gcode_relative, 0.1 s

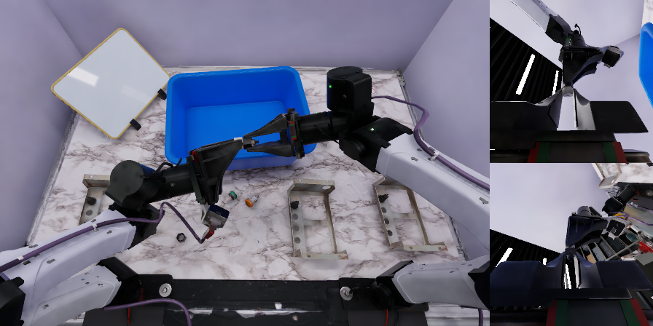R 239 15 301, -9 98 -20, -74 -20 -65, 20. L 228 47 295, 17 -97 20, 62 -5 -79, 23. Camera -24 32 715, 47 0 -89, 1 -100 1

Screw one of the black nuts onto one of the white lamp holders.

T1 G91 G1 X0.0 Y0.0 Z0.0 A0.0 B0.0 C0.0 S0.0
T2 G91 G1 X0.1 Y-0.3 Z-0.1 A0.0 B0.2 C0.0 S0.0
